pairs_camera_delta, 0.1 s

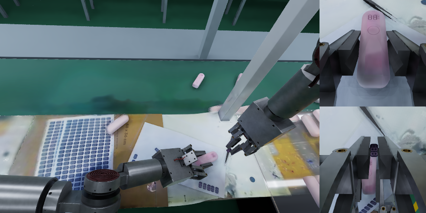R 228 129 490, -5 57 82, 38 77 -52, 8. L 149 176 524, 73 12 68, 37 76 -53, 29. Camera 549, 7 -59 -81

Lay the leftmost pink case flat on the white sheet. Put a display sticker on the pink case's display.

R: position x=+0 y=+0 z=+0 grip=-5 | L: position x=+2 y=+9 z=+4 rotation rx=-0.3 ry=+0.1 rz=+0.0 grip=-10
